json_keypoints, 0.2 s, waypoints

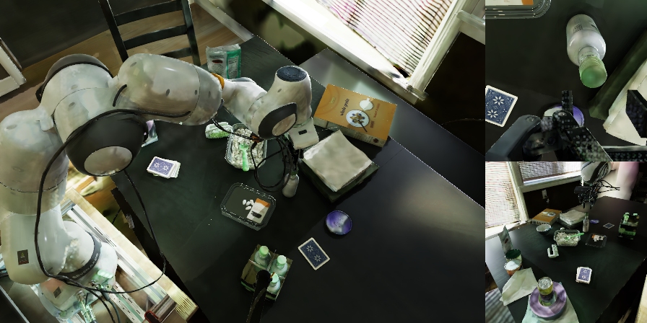R 607 -283 207, 4 -18 -98, 98 22 0, 48. Camera 82 -510 1086, 40 34 -85, 64 -76 0
{"arm": {"points": [601.8, -260.5, 325.1, 573.3, -290.1, 207.2, 640.1, -274.9, 207.2]}}

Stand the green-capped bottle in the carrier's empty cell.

{"arm": {"points": [602.1, -258.1, 327.0, 573.4, -287.4, 209.1, 640.5, -272.1, 209.1]}}
